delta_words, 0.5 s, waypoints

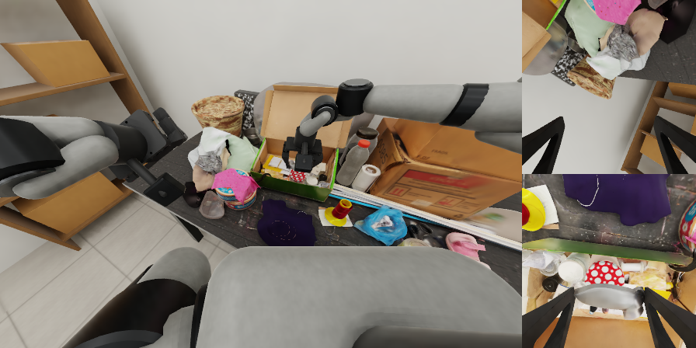R 123 334 362, 1 100 0, -98 1 20, 70. L -206 184 262, 0 61 79, -82 46 -35, 89. Base. Camera 508, -1 71 70, 100 1 0

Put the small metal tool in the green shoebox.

R left 51 down 7 away 48 tipnear 1 cw 2 close 41 L tipaway 0 close 1 B500500500
